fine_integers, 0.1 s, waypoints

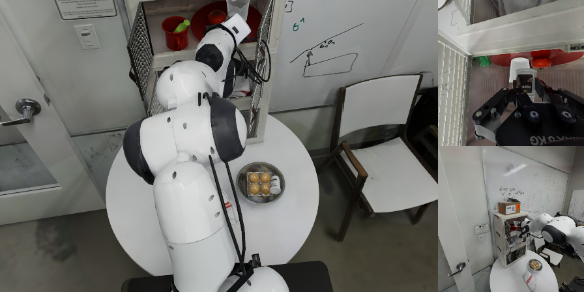R 854 -106 641, 87 -28 -40, 30 95 -2, 32. Camera -118 18 1389, 56 -5 -83, -9 -100 0
85401,-10582,64055,2862,19699,-2202,3235

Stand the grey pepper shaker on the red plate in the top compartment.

90011,-12400,62281,2992,20198,-1956,0
